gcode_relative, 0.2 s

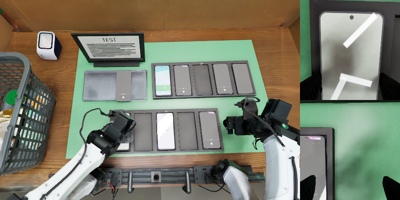R 200 -331 94, 33 1 -94, 0 -100 0, 89. L 186 156 41, 33 0 -94, 0 -100 0, 76. Camera 66 32 791, 33 -1 -94, -3 -100 0

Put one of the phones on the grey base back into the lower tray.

T1 G91 G1 X0.0 Y0.0 Z0.0 A0.0 B0.0 C0.0 S88.7
T2 G91 G1 X-0.3 Y0.7 Z-3.4 A0.0 B0.0 C0.0 S66.6
